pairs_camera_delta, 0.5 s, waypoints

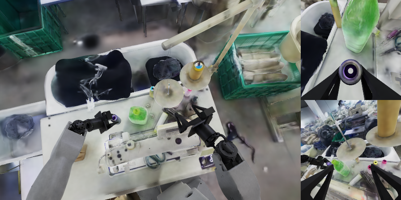R 144 46 716, -53 -65 54, 84 -35 41, 89. L -192 104 949, 68 -12 72, 40 89 -23, 43. Camera 1041, 0 -26 -97

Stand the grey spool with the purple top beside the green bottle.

R: position x=-1 y=+2 z=+2 | L: position x=+3 y=+6 z=+17 rotation rx=+0.1 ry=-0.2 rz=+0.1 grip=-7
